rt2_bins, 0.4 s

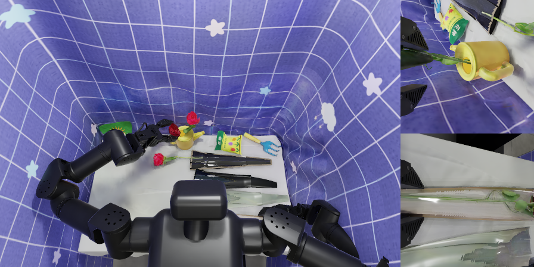R 117 -308 28, -2 47 -88, 100 3 0, 45. L 500 107 230, 58 -59 -56, 79 57 22, 56. Camera -101 -5 1235, 50 -1 -87, 0 -100 1

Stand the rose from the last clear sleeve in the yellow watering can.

0 152 145 147 112 128 144 255 105 145 120 123 150 148 122
